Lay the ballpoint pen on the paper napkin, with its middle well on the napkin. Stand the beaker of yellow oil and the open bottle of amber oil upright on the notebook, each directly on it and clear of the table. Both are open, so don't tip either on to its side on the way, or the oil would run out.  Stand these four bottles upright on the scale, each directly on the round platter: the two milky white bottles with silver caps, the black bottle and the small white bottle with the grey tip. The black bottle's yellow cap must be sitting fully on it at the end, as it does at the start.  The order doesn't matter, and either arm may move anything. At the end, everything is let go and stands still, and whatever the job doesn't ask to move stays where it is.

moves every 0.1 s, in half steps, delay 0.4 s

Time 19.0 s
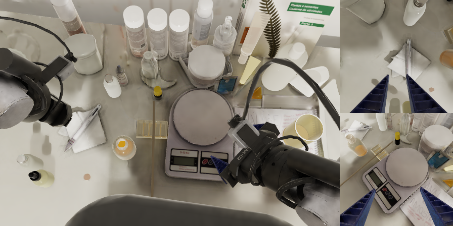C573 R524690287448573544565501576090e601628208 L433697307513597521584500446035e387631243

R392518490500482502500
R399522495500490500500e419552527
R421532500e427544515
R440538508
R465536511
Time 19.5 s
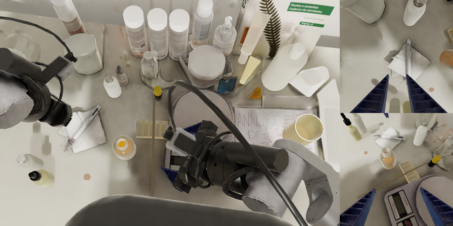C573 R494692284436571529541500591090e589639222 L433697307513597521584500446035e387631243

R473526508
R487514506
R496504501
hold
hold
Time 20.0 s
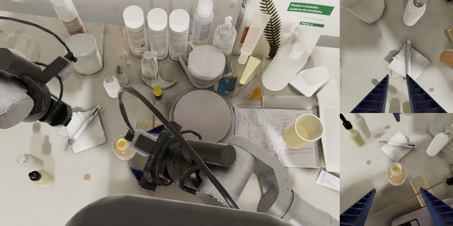C573 R478700285435571527538500592090e574647227 L433697307513597521584500446035e387631243

R488510504
R479520507
R467534508
R461542513
R465538511
R471532510
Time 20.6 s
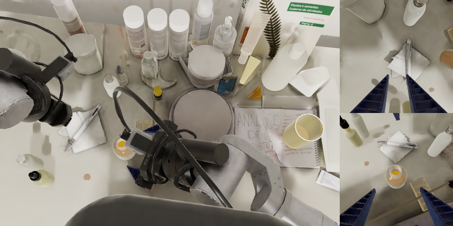C573 R476702286435571527539500592090e572648227 L433697307513597521584500446035e387631243

R481524508500500500484
R487516506500500500484
R494508503500500500460
R496502501500500500460
R498500500500500500460
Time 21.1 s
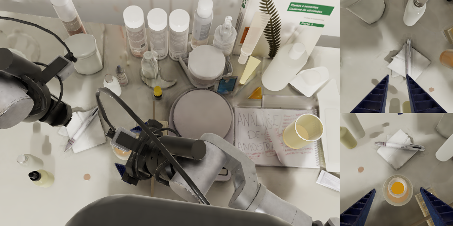C573 R467711289435571527538500592087e562650230 L433697307513597521584500446035e387631243

R498500498500500500460
R500500498500500500460
R500500498500500500460e505496507
R500482500
R504464499e508498501
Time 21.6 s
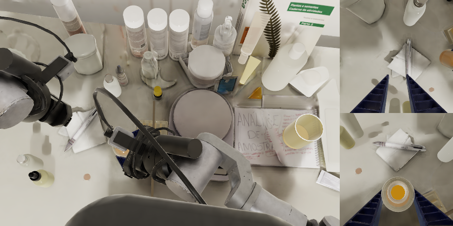C573 R466713289435571527538500592055e561651230 L433697307513597521584500446035e387631243

R531446508500504502490
R562442512500510502490
R583450516502524502490
R582454514502536502490
R584468509500542502490
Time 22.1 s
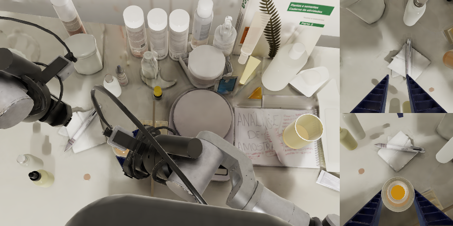C573 R466710289435571527538500592055e562650231 L433697307513597521584500446035e387631243

R580474512500542502490
R584484509500542502490
R582484512502544502490
R584490509500544502490
R580490512500544502490
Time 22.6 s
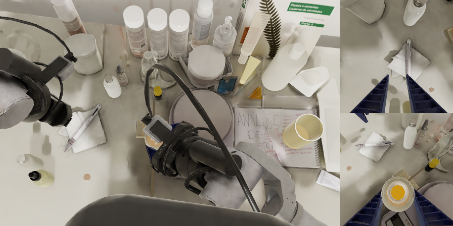C573 R489699293446571545563500578055e573650219 L433697307513597521584500446035e387631243

R584492511500544502490 L511498505504498498500
R582494512500544502490 L524496511508496497500
R584498511500544502490e468510456 L534494514515490494511
R582498512502544502490e465510462 L538494511521486489511
R590504513500544502490 L541494509527484487516
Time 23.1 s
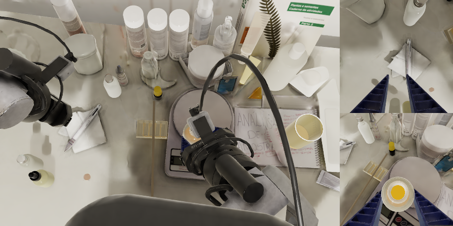C573 R512697296468571563589499546055e573651204 L433697307513597521584500446035e387632243

R590508513500542502490 L542492515530480486511
R594522512500530500490 L546492512530480486516
R588532511500518500490 L548494510530480486511
R564538510502510498490 L547496508528482484508
R531544506 L543498507527484487500
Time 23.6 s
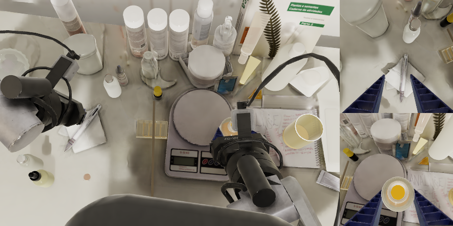C573 R535697299495571570600500507055e568653194 L440695312516590541591503458053e389637236

R510538501 L544502513519488490500
R506528499 L552504515509492493500
R498518502 L533512522504496498500
R496512502 L519518520
R496504502500500502525 L505514511
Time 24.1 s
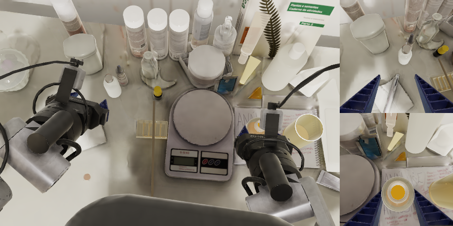C573 R551707301504571571600499495055e569652192 L451693316515573567597502476068e396646224

R498500502500500502525 L504506503
R498500502500500502520 L504502501
hold
hold
hold
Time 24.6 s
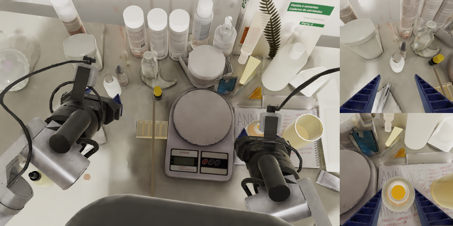C573 R551710301504571570600499495058e568652191 L456695320515571569598500479068e403650225

hold
hold
hold
hold
R498488488 L501512510
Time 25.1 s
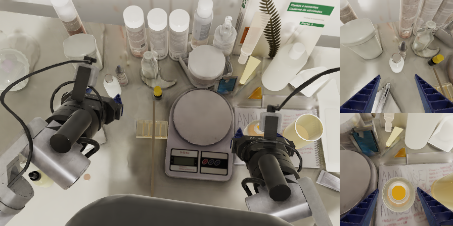C573 R551710301503571570600500495078e569652191 L457696320515571569598500478068e403650226

R499476476 L502522518
R505456457 L504534528
R513442442 L505540538
R544438438 L504538534
R573440440 L504532528
R590446450 L505522520500500500488
R589454456 L502514514500500500488
R578466464 L501508506500500500460
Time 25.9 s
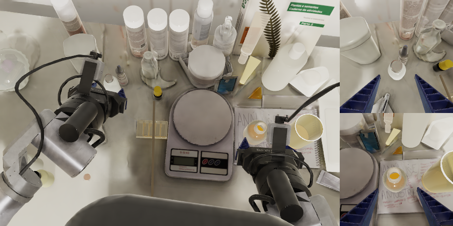C573 R554701291503571570600501495078e573647183 L458703327515571569598500478068e406651229

R567472471 L500504502500500500460
R548480480 L502500500500500500460
R534486486e510470481 L500500500500500500463
R515494492e500488488 L500500500500500500463
R506498497 L500500500500500500463
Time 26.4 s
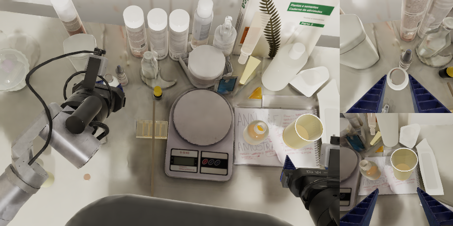C573 R574690279503571570600501495078e588629170 L458707331515571569598500478040e408651232

hold
hold
L502484500
L502468498
L520450479
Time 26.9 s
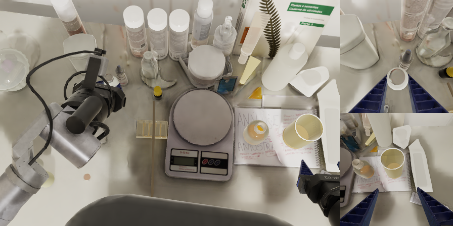C573 R580688277503571571600500495078e591623166 L459707331515570569598500478038e408652232

L535442459502502500490
L564446435500510498490
L575450428500514498490
L591460436502518498490
L600468447502520498490
L610476462500520498490
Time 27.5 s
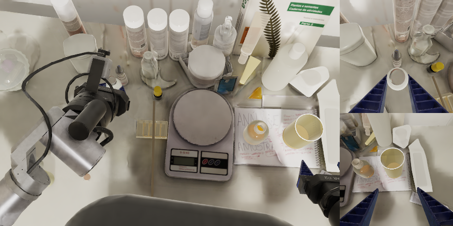C573 R580688277503571570600500495078e591623166 L462699326515571569597501478038e409652231

L614478475502520498490
L613486488502520500490
L614490495500518500490
L611492518500516500490
L607496535500516502490e559474583
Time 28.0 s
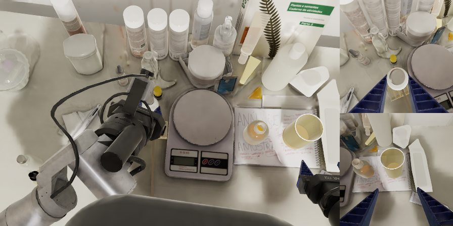C573 R580688277503571570600500495078e591623166 L489690310527571565592500461038e419655232

L590506543500510502490e547466583
L575512547502506502490
L544530529
L520538514
L503536506e489486526
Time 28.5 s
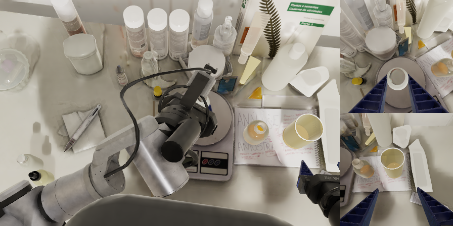C573 R580688277503571570600500495078e591623166 L518688313537571560585499448038e435653245

L502526502e482484531
L497516504
L500512500
L498508502500500500523
L498504500500500500523e489486524
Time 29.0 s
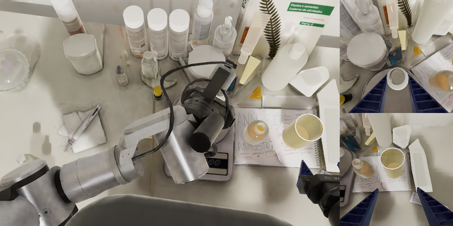C573 R580688277503571570600500495078e591623166 L526695318538571559585499447038e441649253

L498502500500500500519e489486524
L499498504
hold
hold
hold
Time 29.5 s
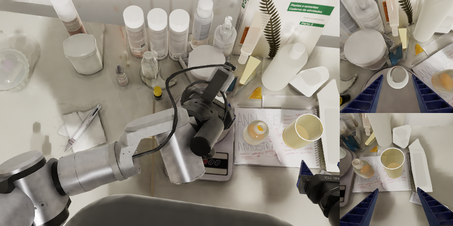C573 R580688277503571570600500495078e591623166 L526698318538571559584500446058e439647256

hold
L493486491
L485474480
L467460466
L451450460
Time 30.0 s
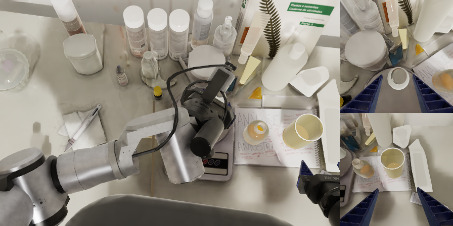C573 R580688277503571570600500495078e591623166 L526698319538571559584500446059e438647257

L421464480500492498500e427494497
L396482503498486498500e416492491
L381504517496474502500
L386508527494462501500
L387514529492458503500
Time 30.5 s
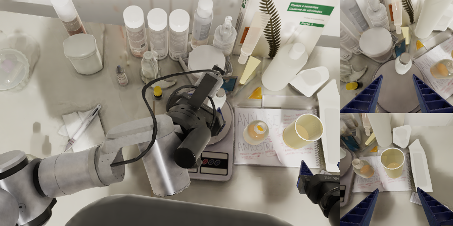C573 R580688277503571570600500495078e591623166 L517690313537571560585500447059e430647255

L383514533494458503500
L391514532494462503496
L395516532494466503500
L413518529496478501500e475502479
L427520526498490500500e471500478
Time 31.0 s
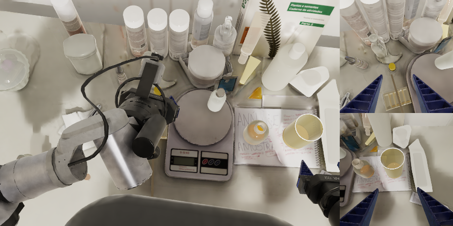C573 R580688277503571570600500495078e591623166 L487691319517574565597499475059e416647251

L458524521
L482524520
L497516510
L501504504
hold
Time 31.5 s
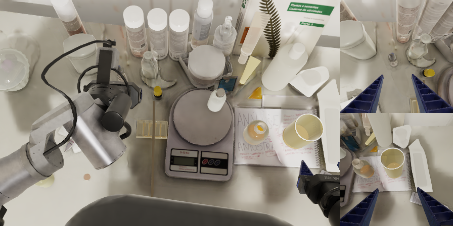C573 R580688277503571570600500495078e591623166 L465695326504576565600499495056e409646247

hold
L501510510
L501522520
L500536530
L501544536
L498544533
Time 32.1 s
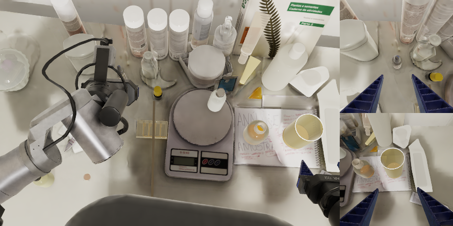C573 R580688277503571570600500495078e591623166 L464698329503576564600500495056e409646248

L500538528
L500526518498500502487
L500516512500500502487
L501510506500500500460
L500506500500500500460
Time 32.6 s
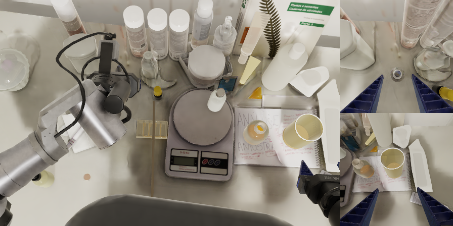C573 R580688277503571570600500495078e591623166 L464707337504576565600499495056e413646250

L502502500500500500471
L502500498500500500479
L502500498500500500479
L502500498500500500479
L502484498
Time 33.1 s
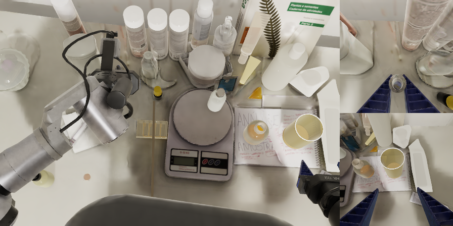C573 R580688277503571570600500495078e591623166 L464710339503576565600500496022e415646251

L502468498
L521446493500506500490
L543434486500510500490
L560438482502526500490
L565450475502540500490
L561460474502542500490
L563462476502540498490
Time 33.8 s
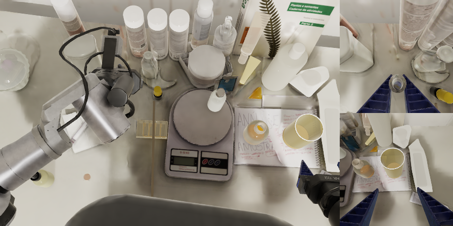C573 R580688277503571570600500495078e591623166 L467703337504577563600500493022e414645253

L565468474502540498490
L565472474502542500490
L565478472500542500490
L565478474502542500490e510490517
L567488473502540500490e516496514
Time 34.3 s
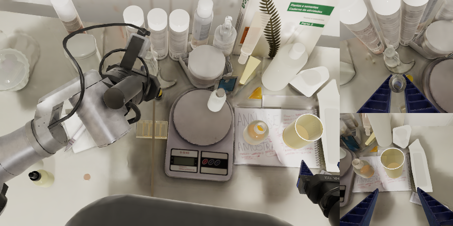C573 R580688277503571570600500495078e591623166 L483692330526577559592500460022e412642257

L571496471500538498490
L565520474500528500490
L561540474500516500490
L538548481498508500490
L513544494
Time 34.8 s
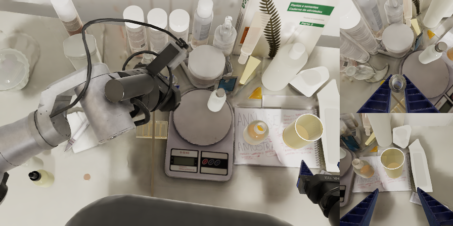C573 R580688277503571570600500495078e591623166 L501688322547576545569500428022e413639261

L498538502
L500530498
L498520500
L498514500
L500508500500500502526
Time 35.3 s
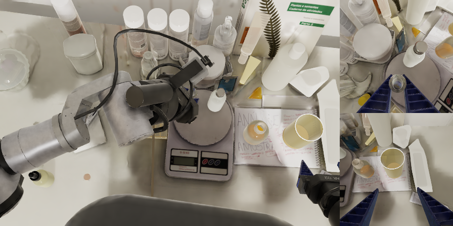C573 R580688277503571570600500495078e591623166 L512697318552576539560500420022e419641261

L500504500500500502526
L500502500500500500521
Le501506494
hold
hold
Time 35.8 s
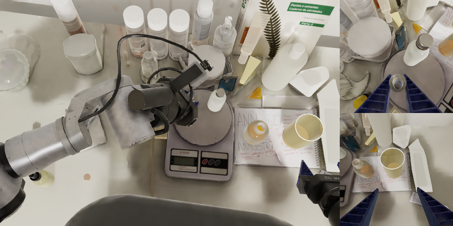C573 R580688277503571570600500495078e591623166 L512701318551577539560500420035e420642260

hold
hold
L491488495
L482476486
L465472482502494500500
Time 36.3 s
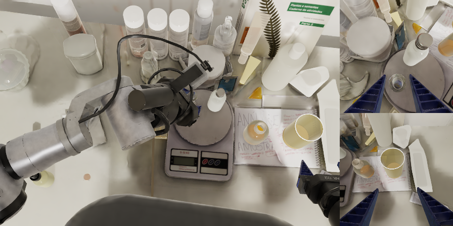C573 R580688277503571570600500495078e591623166 L512701318551577539560500420047e420642259

L451478480502488498500
L460490485502476498500
L473500493504464498500
L485502490503462496505
L483506490504460498505
L485506492504460498505
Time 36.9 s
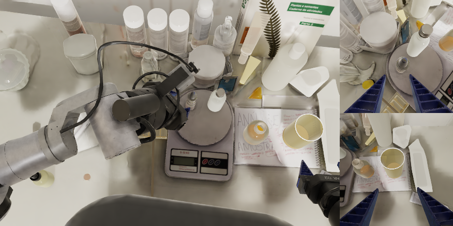C573 R580688277503571570600500495078e591623166 L503697315547576544567501426047e414643255

L484508488501462496500
L483510490501462496500
L483510492502460498500
L483512492502462498500
L483512492502466498500
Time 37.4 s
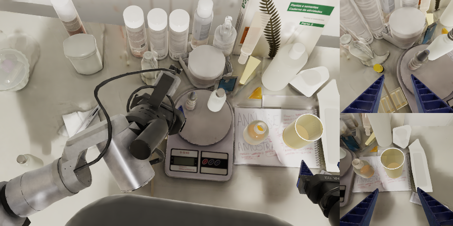C573 R580688277503571570600500495078e591623166 L496697315529573562590502456053e420651244

L477520497500474500500
L474526501500482500500e493496509
L481526508500492500500e483492524
L494522517
L502512512
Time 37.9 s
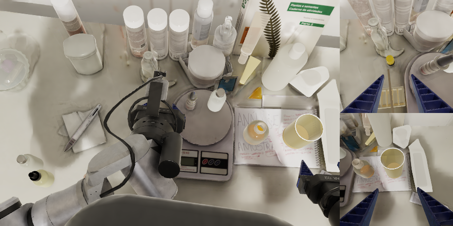C573 R580688277503571570600500495078e591623166 L491700314507571570599500490054e429656237

L499504504
hold
hold
L500510512
L499520522
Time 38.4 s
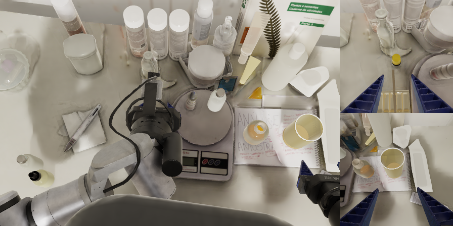C573 R580688277503571570600500495078e591623166 L488705316503571571600500495054e428655239

L496534535
L499540542e507488535
L499538538e507486537
L498532533
L501524520500500502491
L502516512500500500491
